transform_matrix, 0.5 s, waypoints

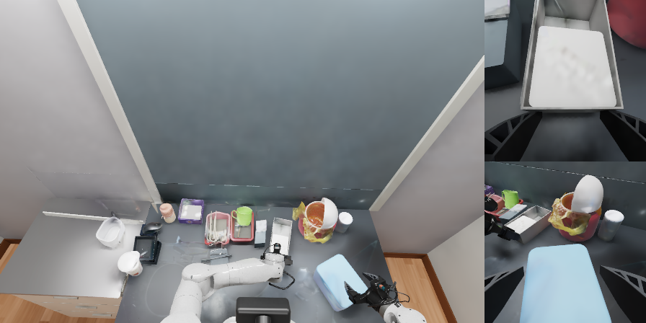R 265 -411 229, 76 31 -57, 39 -92 1, 89. L 421 -125 43, 49 -19 -85, -16 -98 13, 80. Camera -61 47 1329, 65 2 -76, 3 -100 1
right matrix: 0.527 0.389 0.756 0.265 0.230 -0.921 0.314 -0.411 0.818 0.009 -0.575 0.229; gripper: 0.089
left matrix: 0.857 -0.162 0.490 0.421 -0.077 -0.979 -0.190 -0.125 0.510 0.125 -0.851 0.043; gripper: 0.080

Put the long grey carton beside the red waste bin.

left matrix: 0.832 -0.065 0.550 0.477 0.002 -0.993 -0.121 -0.141 0.554 0.102 -0.826 0.045
